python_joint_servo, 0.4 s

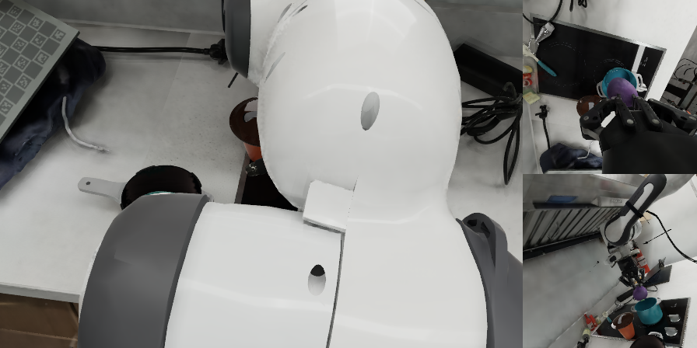R joints -16 26 16 -85 -7 110 -102, 685 -47 159, 0 0 -100, -97 -23 0, 25. Camera 77 -34 758, 64 10 -76, 14 -99 -1
arm.servo_j([-0.283, 0.461, 0.272, -1.484, -0.130, 1.923, -1.781])
arm.gripper.move(0.025)

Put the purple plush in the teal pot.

arm.servo_j([-0.277, 0.521, 0.260, -1.543, -0.145, 2.040, -1.771])
arm.gripper.move(0.000)
